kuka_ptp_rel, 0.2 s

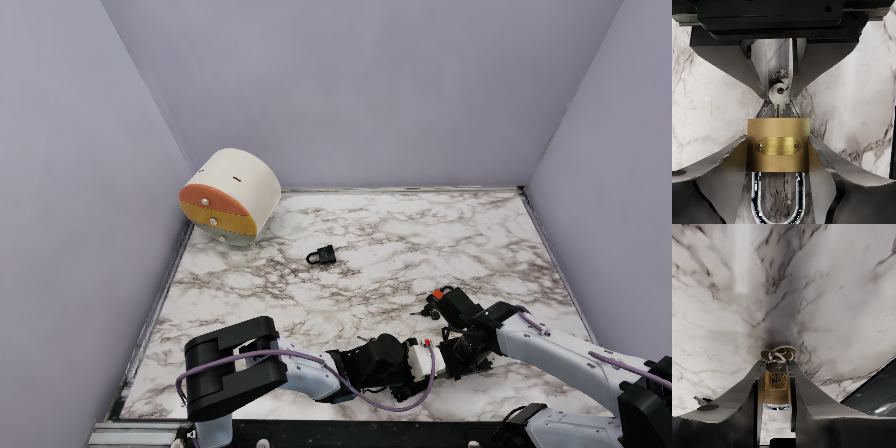R joints 30 73 35 -50 1 107, 151 -179 24, 3 1 -100, -98 -22 -3, 19. L joints -71 106 42 36 6 5, 140 -123 27, 20 -86 -47, -98 -20 -4, 48. Camera -106 35 824, 66 3 -75, 1 -100 -3

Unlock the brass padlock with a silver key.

R: PTP_REL {A1 0.22, A2 -0.04, A3 -0.05, A4 -0.07, A5 0.42, A6 0.29}
R: GRIP(16.0)
L: PTP_REL {A1 0.01, A2 0.01, A3 -0.07, A4 0.07, A5 0.01, A6 0.01}
L: GRIP(3.4)
